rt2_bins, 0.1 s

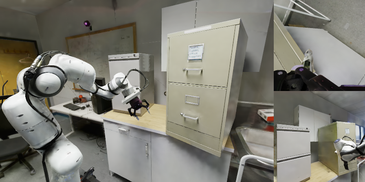R 468 -179 215, 8 -55 -83, -49 70 -51, 88. Camera -188 -546 590, 82 53 -23, 54 -84 -4

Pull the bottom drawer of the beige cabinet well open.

0 134 119 132 119 126 133 1
